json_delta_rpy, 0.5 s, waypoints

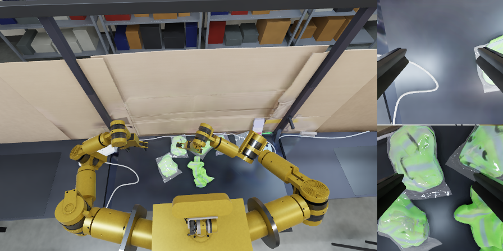R 443 16 86, 34 14 -93, -24 -94 -23, 90. L 428 325 149, 11 0 -99, 0 -100 0, 91. Camera -93 35 1292, 51 -3 -86, -6 -100 -1

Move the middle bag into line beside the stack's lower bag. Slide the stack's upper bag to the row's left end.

{"right": {"position": {"x": 36.8, "y": -107.7, "z": -13.9}, "rotation": {"roll": -2.1, "pitch": 1.5, "yaw": -29.7}, "grip": 1.00}, "left": {"position": {"x": -0.2, "y": -4.6, "z": -2.8}, "rotation": {"roll": 0.4, "pitch": 0.0, "yaw": 0.9}}}
